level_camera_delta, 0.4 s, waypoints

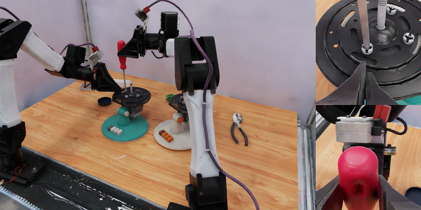R -130 286 846, -100 1 6, 6 4 100, 28. L -161 439 845, 98 14 -15, -15 1 -99, 0. Camera 585, 0 52 85, 100 -1 0

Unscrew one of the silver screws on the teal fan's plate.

R506472496509514500472 L500500500500500500500
